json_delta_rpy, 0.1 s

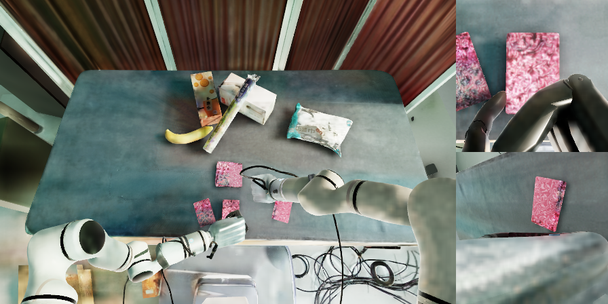R 396 -180 79, -11 -60 -79, 16 78 -61, 54, tips -22 88 134, -31 132 144, -30 81 87, -46 85 74, -65 86 72. L 326 -22 19, 42 -1 -91, -5 -100 -1, 54, tips 6 88 136, 19 133 146, 23 83 92, 38 90 76, 56 92 67. Camera 194 -30 854, 42 1 -91, -2 -100 -2

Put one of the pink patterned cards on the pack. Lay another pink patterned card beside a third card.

{"right": {"position": {"x": 5.3, "y": 12.4, "z": -1.5}, "rotation": {"roll": 1.7, "pitch": -1.7, "yaw": 0.0}, "grip": 0.43}, "left": {"position": {"x": 1.0, "y": 0.1, "z": -1.1}, "grip": 0.45}}
